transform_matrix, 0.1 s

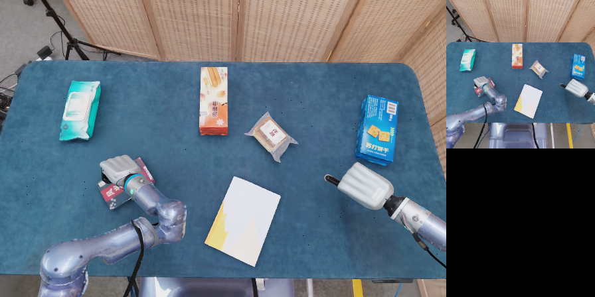R 426 -346 85, 9 19 -98, 45 87 21, 59, tips -30 83 127, -46 133 146, -40 75 88, -58 70 83, -71 71 70. L 440 268 12, -10 10 -99, 81 58 -2, 96, tips 6 71 138, 17 156 145, 25 77 92, 37 78 76, 51 81 62. Camera 221 -24 843, 37 0 -93, 2 -100 0
right matrix: -0.890 0.447 0.093 0.426 0.456 0.870 0.186 -0.346 0.002 0.208 -0.978 0.085; gripper: 0.059; thumb: -0.030 0.083 0.127; index: -0.046 0.133 0.146; middle: -0.040 0.075 0.088; ring: -0.058 0.070 0.083; little: -0.071 0.071 0.070
left matrix: -0.572 0.815 -0.097 0.440 0.808 0.580 0.102 0.268 0.140 -0.020 -0.990 0.012; gripper: 0.096; thumb: 0.006 0.071 0.138; index: 0.017 0.156 0.145; middle: 0.025 0.077 0.092; ring: 0.037 0.078 0.076; little: 0.051 0.081 0.062

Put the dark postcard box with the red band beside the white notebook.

right matrix: -0.890 0.446 0.093 0.426 0.456 0.870 0.186 -0.346 0.002 0.208 -0.978 0.085; gripper: 0.062; thumb: -0.030 0.083 0.126; index: -0.046 0.132 0.146
left matrix: -0.566 0.818 -0.097 0.441 0.812 0.574 0.101 0.267 0.139 -0.021 -0.990 0.011; gripper: 0.061; thumb: 0.006 0.071 0.139; index: 0.017 0.157 0.145
